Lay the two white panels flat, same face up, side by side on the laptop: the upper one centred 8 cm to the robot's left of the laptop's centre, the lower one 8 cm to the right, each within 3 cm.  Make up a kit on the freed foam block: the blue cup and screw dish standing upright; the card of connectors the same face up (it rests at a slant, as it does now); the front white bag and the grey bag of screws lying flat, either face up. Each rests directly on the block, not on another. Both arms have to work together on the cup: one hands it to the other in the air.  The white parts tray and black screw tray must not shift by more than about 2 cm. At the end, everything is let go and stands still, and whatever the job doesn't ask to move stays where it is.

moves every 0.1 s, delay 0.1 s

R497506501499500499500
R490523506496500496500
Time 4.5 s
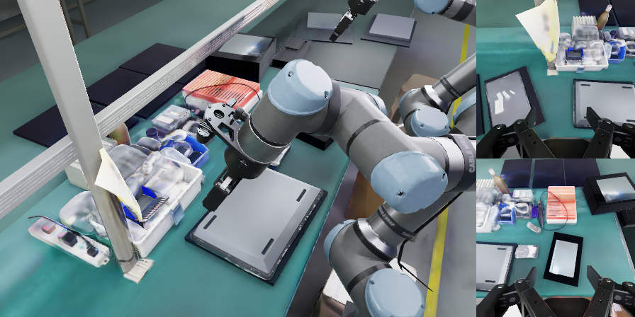C540 R577629559458589520545501589087 L486632377459589521546500589087

R482548514490500492500
R475579525484500488500
R473609536477501485500
R480593532480501488500
R486610540475503489500
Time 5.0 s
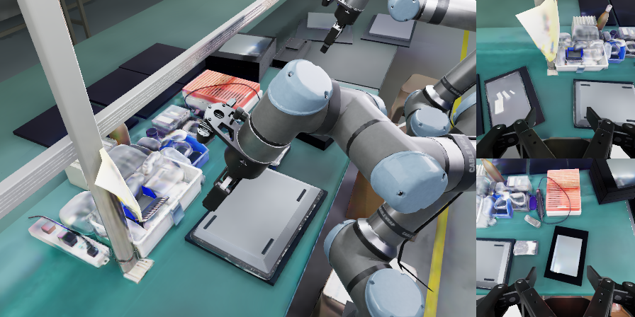C540 R572646564467594510546507589087 L486632377459589521546500589087

R497623545470504492500
R501600537475504495500
R510611541472506498500
R519614540471508501500
R527615539470509504500
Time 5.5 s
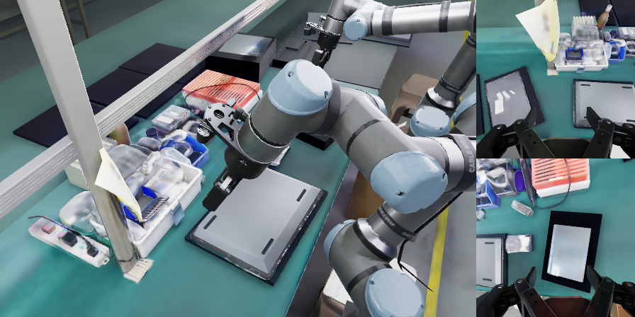C540 R570678576475596485550526582087 L486632377459589521546500589087

R530605534472510505500
R527582525478508506500
R520555516485506504500
R513532509491504503500
R507517504495502502500
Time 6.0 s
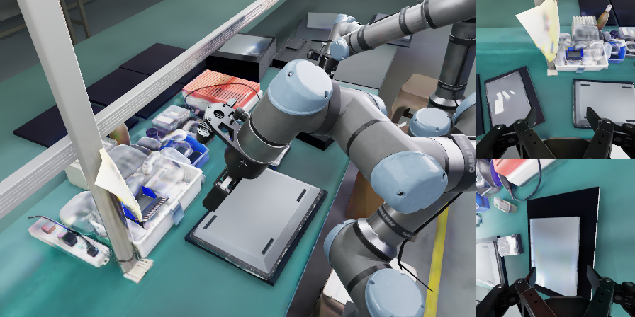C540 R577706586469588464555547568087 L486632377459589521546500589087

R503508502
R502504501
R501502500
hold
hold
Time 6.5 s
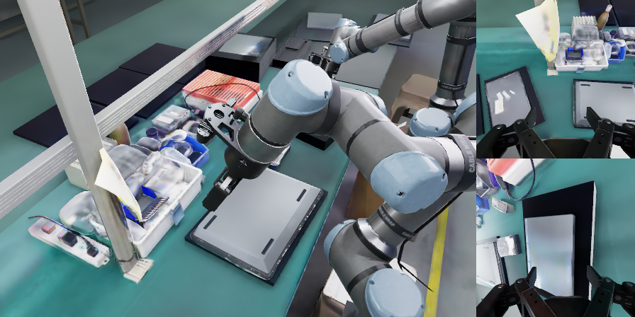C540 R578709586468586461556550566087 L486632377459589521546500589087

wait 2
L498501503
L492504512502501500500
L484509526503502499500
L476517545506504498500
L470525568508505497500
L469535592510507496500
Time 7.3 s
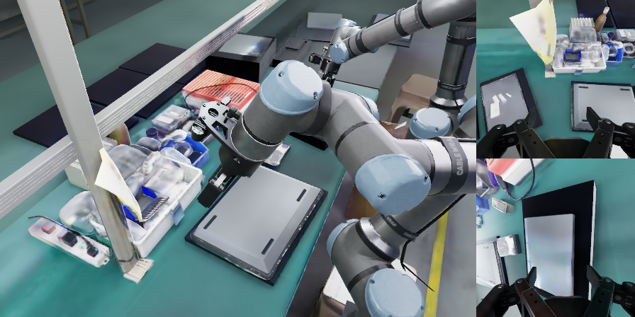C540 R578709586468586461556550566087 L482634382459588524547498588087

L474544618512508495500
L482537599510507496500
L494545616510507495500
L509553633511508493500
L512544609509507494500
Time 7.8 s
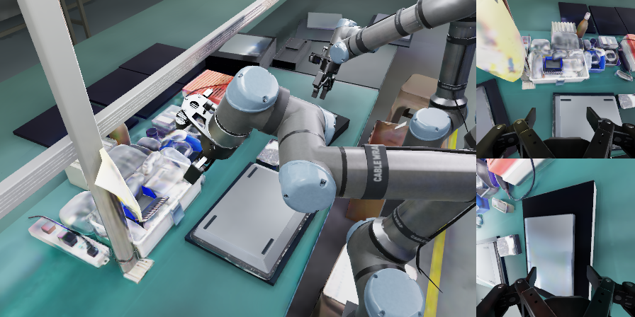C540 R578709586468586461556550566087 L475645412465587536553487584087

L529553627510508492500
L526540595507506494500
L545550613508507492500
L538538585506505493500
L558549603507507491500
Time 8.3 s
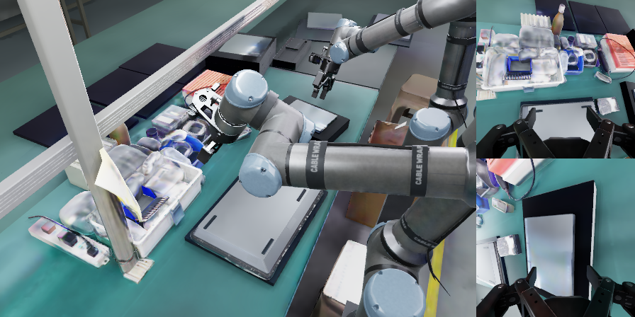C540 R578709586468586461556550566087 L481659446474585546558475578087

L579557613507508490500
L569548592506506491500
L585554595506507490500
L565539567504505493500
L576543568504506492500
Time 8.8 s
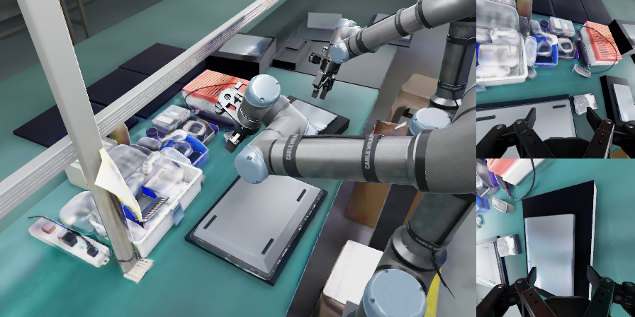C540 R578709586468586461556550566087 L500673476485583553560465572087

L581543564503506492500
L581542558503505492500
L569535546502504493500
L549524530502503495500
L530515517501502497500
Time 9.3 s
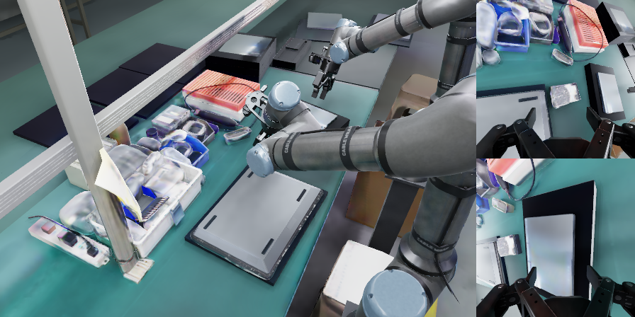C540 R578709586468586461556550566087 L522685494494582557561458567087

L516508509
L508505504
L504503502
L503502501
L502501501
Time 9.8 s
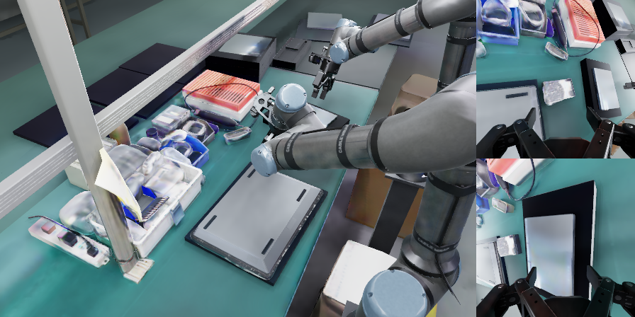C540 R578709586468586461556550566087 L527688497497582557561456566087

hold
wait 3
L500500504
L502501518499501497500
L506502539499503494500
L512506563498505490500
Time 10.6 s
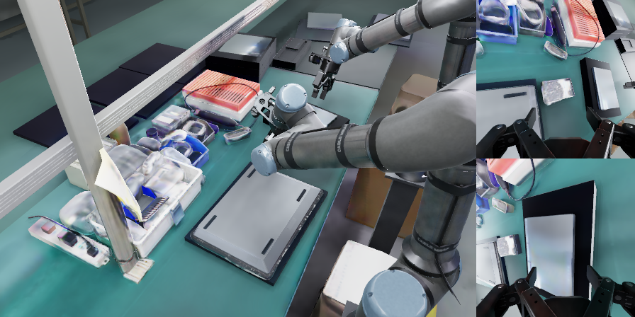C540 R578709586468586461556550566087 L528688499498582557561456566087

L520511586497506487500
L531518604496508484500
L542525616495508482500
L536522592496507486500
L544528593495507485500
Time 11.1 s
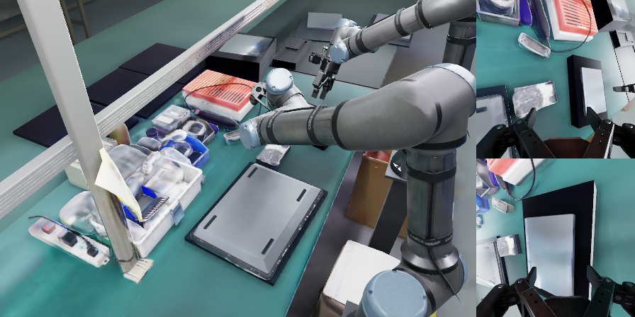C540 R578709586468586461556550566087 L534692525513583554558449564087

L551534590494507485500
L559539590493507485500
L563542585493507485500
L559539572494506487500
L547532554495505490500
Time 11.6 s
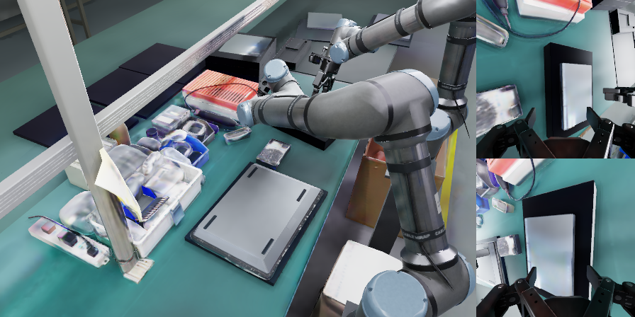C540 R578709586468586461556550566087 L549702552529583548555444563087

L532522535497503494500
L519513520498502496500
L510507510
L505503505
L502501502
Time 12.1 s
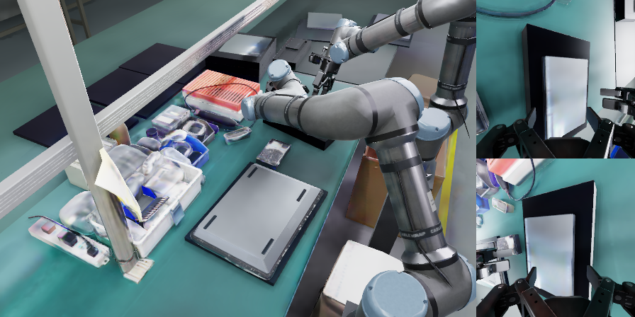C540 R578709586468586461556550566087 L558708563537582544553443563087

hold
hold
hold
hold
R500503500500500500479 L500502499500500500479
R500506499500500500479 L500505498500499500479
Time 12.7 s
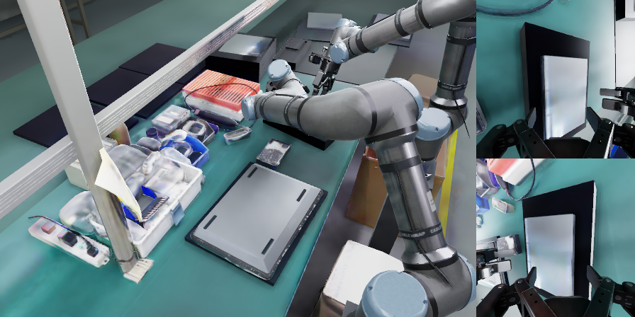C540 R578709586468586461556550566087 L559709563537582544553442563087

R500509499500500500461 L500508498500499500461
R500512498500500500461 L500511497500499500461
R500512498500500500470 L500513497500500500475
R500510498500500499482 L500511498500500501482
R499509498500500499491 L500510498500500501495
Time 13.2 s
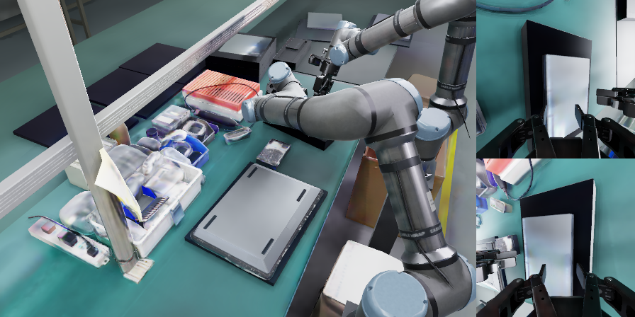C540 R578711586467586462556550566052 L559711563537582544552442563051

R499509498 L500509499
R499509499 L500509499
R500509499 L501509500
R500508499 L500508500
R500508499 L500508500
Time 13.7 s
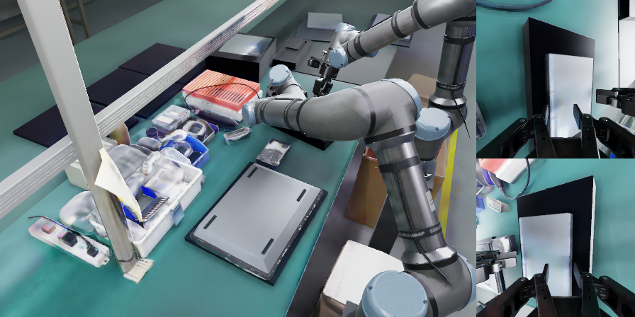C540 R578714586468587462556550566048 L559713563537582544553443563048

R500507498 L500507499
R500507498 L500507499
R500506498 L500507499
R500506499 L500506499
R500505499 L500506499
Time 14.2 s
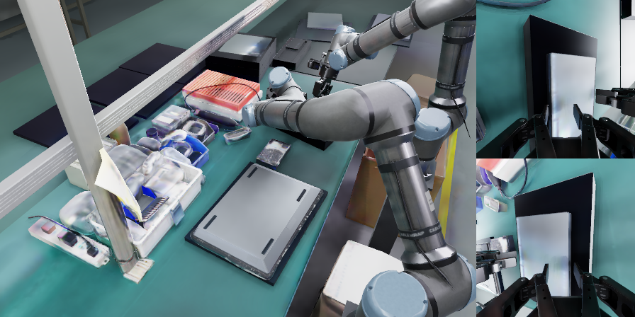C540 R578716586468587462556550566048 L559715563537582544553443563048

R500505499 L500506500
R500505499 L500506500
R500505499 L500505500
R499505499 L500505500
R499505499 L500505499
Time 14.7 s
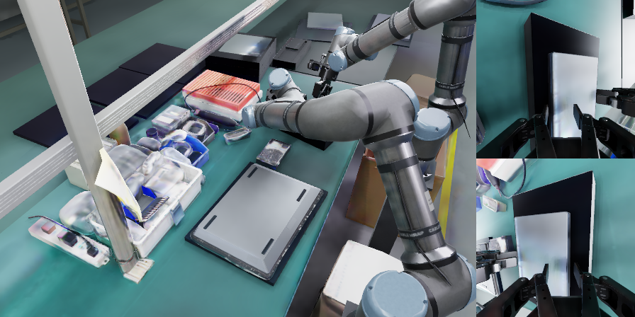C540 R578717586468587462556550566048 L559716563537582544553443563048

R499505498 L500505499
R500505498 L501505499
R500505498 L501505499
R500504499 L500504500
R500503499 L500503500
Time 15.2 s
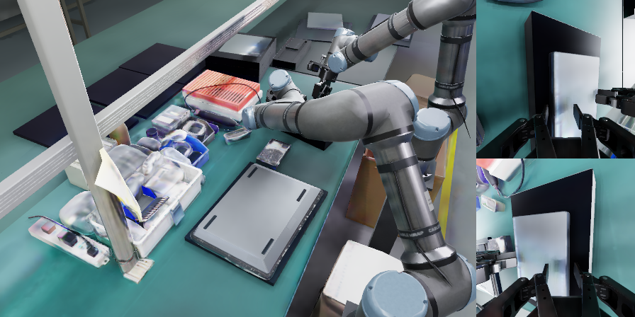C540 R578718586468587462556550566048 L559718563537582544553443563048

L500502500
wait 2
L500501500
R500502499 L500502500
R500503499 L500503499
R500502499 L500503499
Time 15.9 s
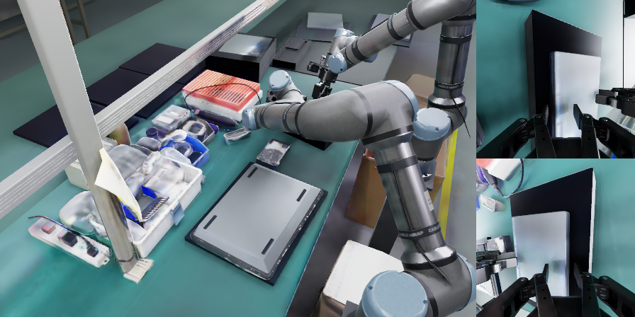C540 R578719586468587462556550566048 L559718563536582544553443563048

R500502499 L500502499
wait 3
L500502499
L500503499
L500503500
L500503500
L500502500
hold
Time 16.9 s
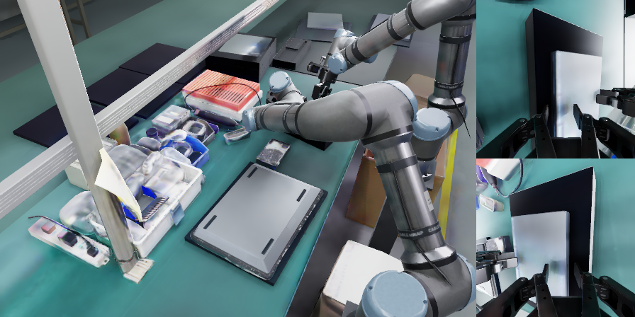C540 R578719586468587462556550566048 L559719563536582544553443563048

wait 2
R500498499 L501499501
R499496498 L502497502
R498495497 L502497503
R497496496 L503497503
R497496496 L503497504
R497497497 L504498504
R497498497 L504498504
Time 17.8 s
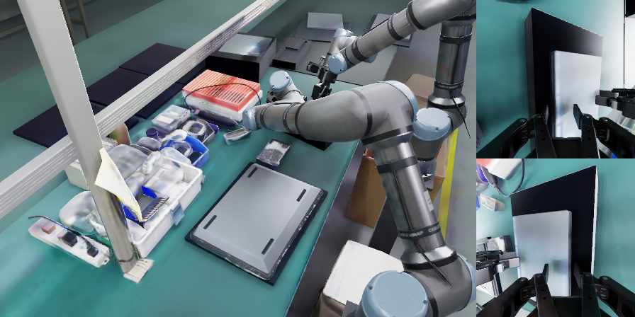C540 R577719585468587461556550566048 L560719563536582544553443563048

R497498497 L504498504
R497497497 L503498504
R497497497 L503498504
R497497498 L503498504
R497497498 L503498504
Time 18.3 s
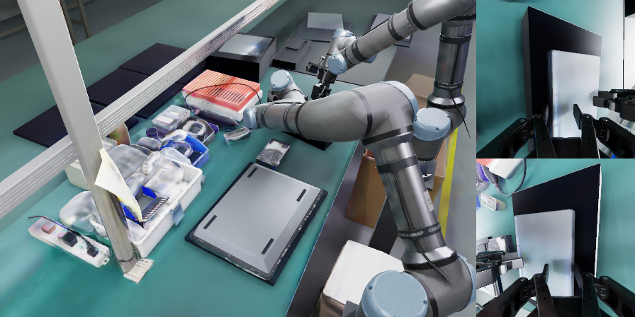C540 R577719584469587461556550566048 L560719564536582544553443563048

R497497498 L503497504
R498497499 L502497503
R498497499 L502497503
R498497500 L502497503
R498498500 L502497503
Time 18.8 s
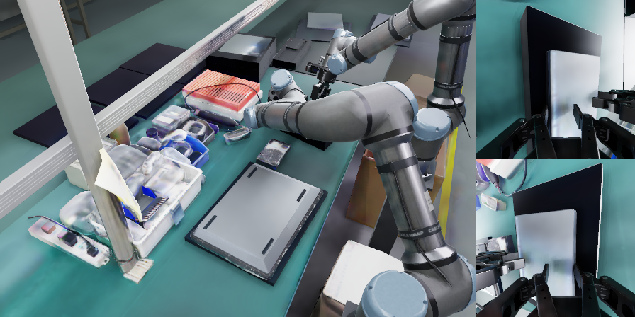C540 R576718583469587462556549566048 L561719565536582544552443563048

R498498500 L502497503
R498498499 L502497502
R498498499 L502497502
R498498499 L502497502
R498498499 L502497502
R498496499 L502495502
R498494499 L502494502
R497490497 L502490501
R497487496 L501486500
R495484493 L500482497
R494482491 L499479494
R492483486 L497479490
R490484483 L495481486
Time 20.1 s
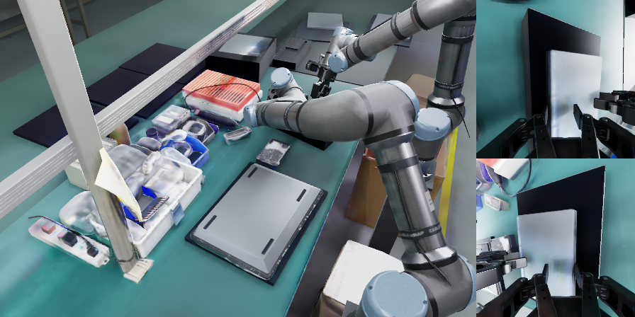C540 R576715582469587462556549566048 L560717563536583543552444564049

R491488484 L496484488
R491491482 L495487486
R490494481500499501500 L495489485501500499500
R489495480 L494491484
R489496479 L494492482
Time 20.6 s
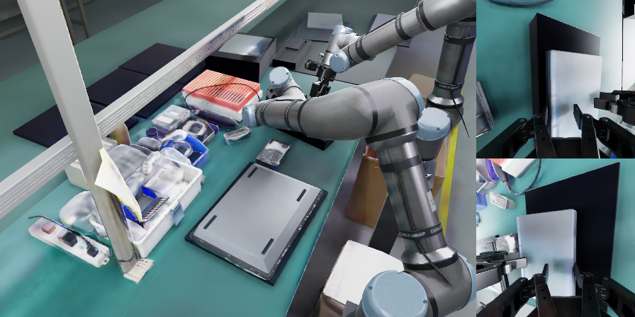C540 R574713577469587462556549566048 L558714559536583543552444564049

R488497478 L493492481502499500500
R488497478500499501500 L493493481
R488497477 L493493481
R488497477499498501500 L493493480
R488497477 L493493480
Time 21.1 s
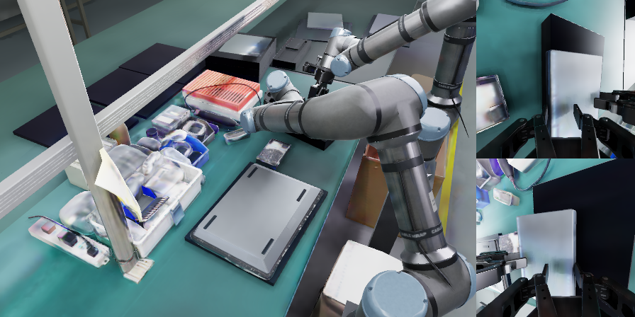C540 R571713571469587462556549567048 L556714552536583544552444564049

R488498477 L493493480501499500500
R488498477 L492493480
R488498477 L492493481
R488497477 L492493480
R488497477500499501500 L492493480
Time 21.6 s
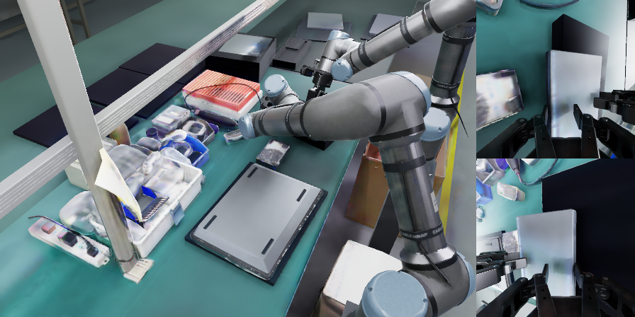C540 R568713565470587461555549567048 L553714545535583544551444565049

R488497477 L492493480
R488497477 L492494480502499500500
R488498477 L492494480
R488498477500499501500 L492494481
R488498477 L492494481
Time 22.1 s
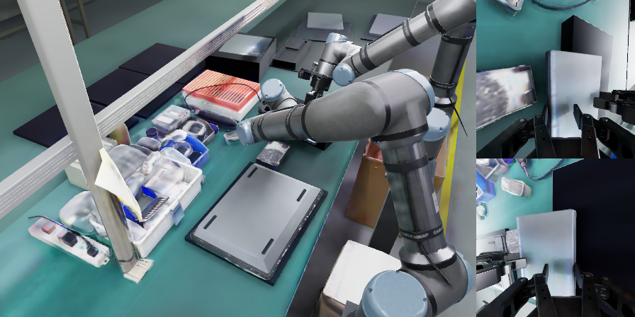C540 R565713558470587461554549568048 L550714539535583544550444566049

R488497477 L492494481
R488497477500498501500 L492494481501499500500
R488497477 L492494480
R488497477 L492494480
R488497477 L492494480
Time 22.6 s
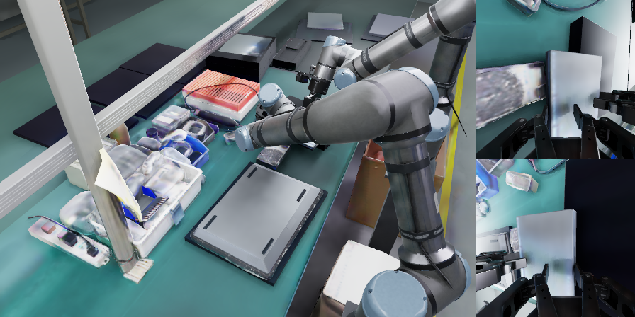C540 R562713551470587461554549569048 L547714532535583544550444566049

R488497477 L492494480
R488498477 L492494480502499500500
R488498477500499501500 L492494481
R488498477 L492494480
R488497477 L492494480
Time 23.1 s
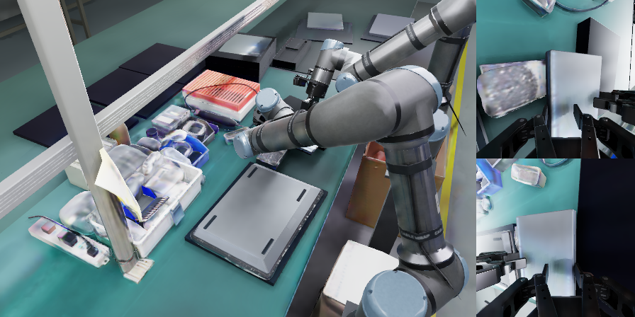C540 R559713545470587460553549569048 L545714525534583545549444567049

R488497477500498501500 L492494481
R488497477 L492494481
R487497477 L492494480501499500500
R488497477 L492494481
R487497477 L492494480
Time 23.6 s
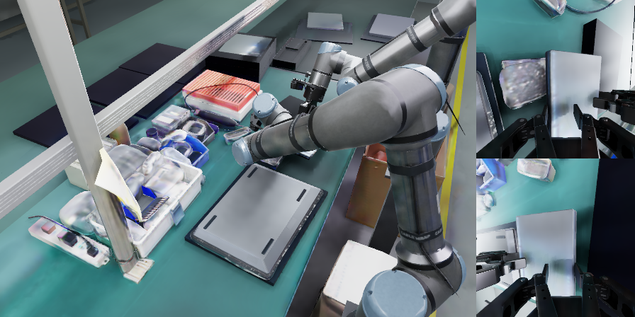C540 R556713538471587460552549570048 L542714518534583545548444567049

R488497477 L492494480
R488497477499499501500 L492495480
R488497477 L492495480502499500500
R488497477 L492495480
R488497477500498501500 L492495480
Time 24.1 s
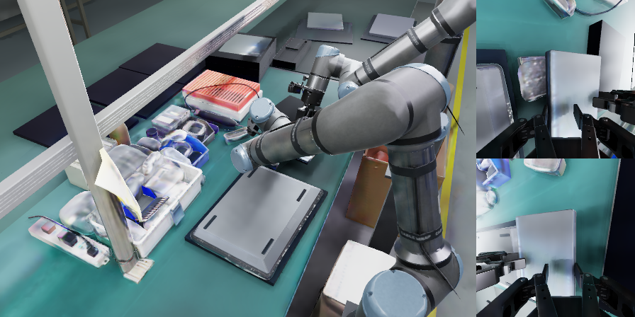C540 R553713531471587460552549570048 L539714512533583545548444567049

R488498477 L492495480
R488498477 L492495480
R488498477 L492495481501499500500
R488498477 L492495480
R487498477 L492496480
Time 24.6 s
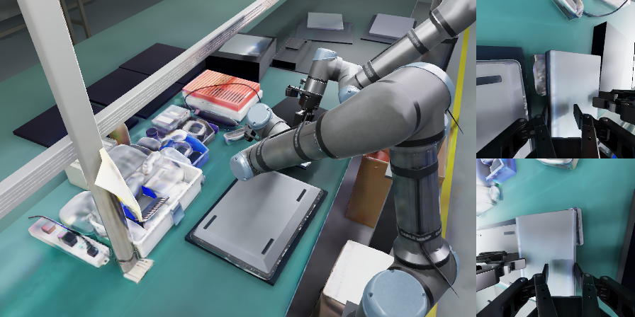C540 R550713525472587460551549571048 L537714505533582546547443568049

R488498477499499501500 L492496480
R488498477 L492496480
R488498477 L492495480
R488497477500498501500 L492495480501499500500
R488497477 L492495480
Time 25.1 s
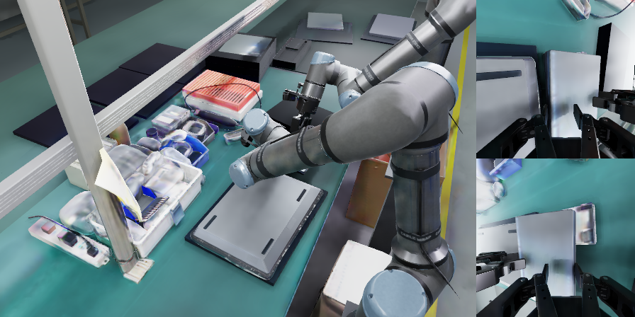C540 R547713518472587459550550571048 L534714498532583546547444568049

R487497477 L492496480
R487497477 L491496480
R487497477 L491496480
R487497477 L491496480501499500500
R487497477499499501500 L491496480
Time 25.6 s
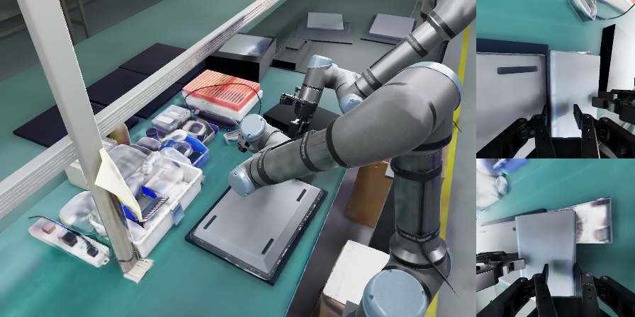C540 R545713512472587459549549572048 L531714491532583546546444569049

R487497477 L491496480
R487497477 L491496480
R487497477499498501500 L491496480501499500500
R487497477 L491496480
R487497476 L491496479
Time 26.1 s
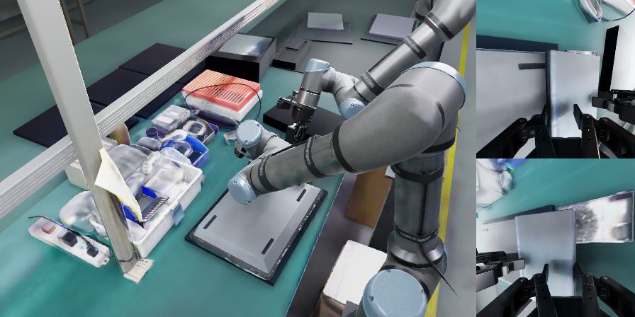C540 R542714505473587459549549572048 L528714485532583547545444569049

R487497477 L491497480
R487497476 L491497479501499500500
R487497476 L491497479
R487497477500499501500 L491497480
R487496477 L491496480
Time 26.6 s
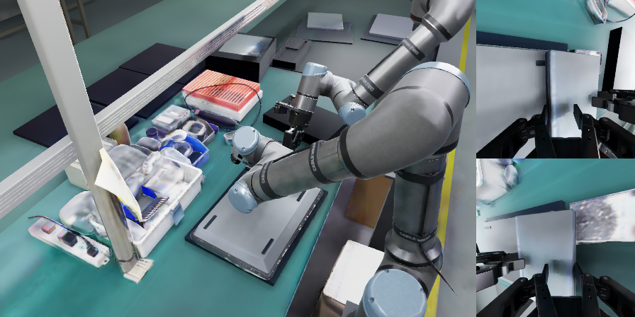C540 R539714498473587458548550572048 L526714478531583547544444570049

R487496477 L491496480501499500500
R487496477 L491496480
R487497477500498501500 L491497479
R486497476 L491497479
R487497477 L491497479501499500500
